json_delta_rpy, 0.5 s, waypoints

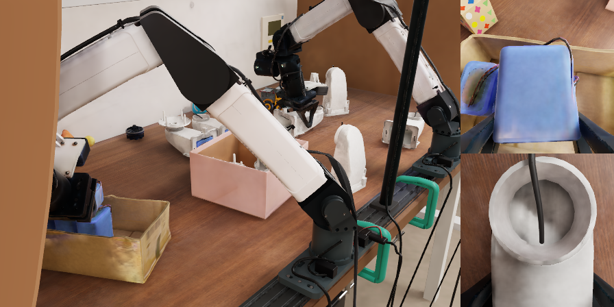R 404 -280 32, -7 -29 -95, -97 26 -1, 63. L 339 479 99, 43 -57 -70, -80 -60 -1, 57. Camera -289 807 480, 61 -69 -40, -75 -66 -1

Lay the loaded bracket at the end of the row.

{"right": {"position": {"x": -2.8, "y": 2.0, "z": 27.6}, "rotation": {"roll": 0.4, "pitch": 0.8, "yaw": 0.0}, "grip": 0.23}, "left": {"position": {"x": -3.0, "y": -28.4, "z": 67.1}, "rotation": {"roll": -5.7, "pitch": 5.5, "yaw": 8.8}, "grip": 0.16}}
